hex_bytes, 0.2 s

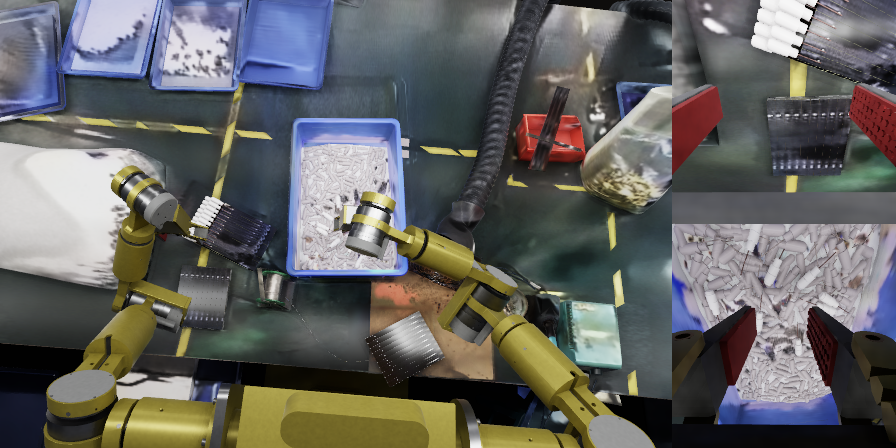R 61 1116 386, -7 98 19, -100 -8 4, 38. L -365 1137 363, 0 100 1, 99 0 -10, 83. Camera 1268, 2 94 34, 100 -2 0

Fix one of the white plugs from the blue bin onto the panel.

8607E98068927B2B6C8D7800800800800800800000
